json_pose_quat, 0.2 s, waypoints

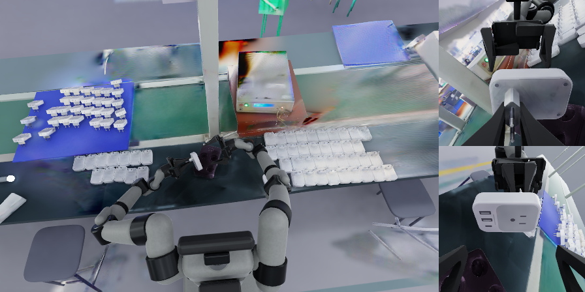R 498 12 192, -17 95 -27, 68 31 66, 90. L 472 108 192, 42 -91 -1, -67 -30 -68, 14. Camera -138 -11 1255, 54 -2 -84, -7 -100 -2
{"right": {"position": [0.498, 0.012, 0.192], "rotation": [0.288, -0.247, -0.758, -0.531], "gripper": 0.090}, "left": {"position": [0.472, 0.108, 0.192], "rotation": [0.136, 0.419, -0.576, 0.689], "gripper": 0.014}}

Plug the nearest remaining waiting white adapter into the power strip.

{"right": {"position": [0.494, 0.025, 0.193], "rotation": [0.287, -0.243, -0.760, -0.531]}, "left": {"position": [0.484, 0.090, 0.196], "rotation": [0.131, 0.418, -0.571, 0.695], "gripper": 0.000}}
